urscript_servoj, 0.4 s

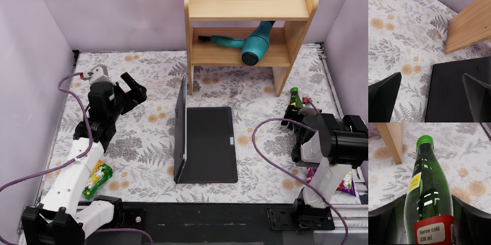R joints -7 108 19 75 3 2, 392 -357 33, 96 -16 -23, -17 -99 -2, 61. L joints -10 62 51 -13 -4 -36, 353 236 233, 91 -9 -41, 14 -85 51, 90. Camera -171 24 959, 49 5 -87, 1 -100 -5
servoj([-0.1186, 1.8769, 0.3308, 1.3082, 0.0508, 0.0333]) # right
rq_move(81) # right
servoj([-0.1667, 1.0847, 0.8865, -0.2268, -0.0616, -0.6266]) # left
rq_move(0) # left

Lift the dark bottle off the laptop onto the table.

servoj([-0.1123, 1.8695, 0.3330, 1.3927, 0.0398, 0.0375]) # right
rq_move(196) # right
